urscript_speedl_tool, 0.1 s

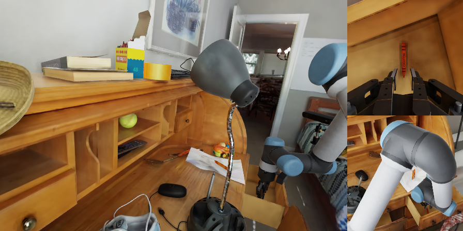R 477 575 777, 0 100 0, -70 0 -72, 22. Camera 645, 2 26 97, 100 -10 0

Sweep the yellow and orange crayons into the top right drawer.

speedl(in_tool([-0.044, 0.021, -0.259, 0.00, 0.00, 0.06]), a=5)
rq_move(171)
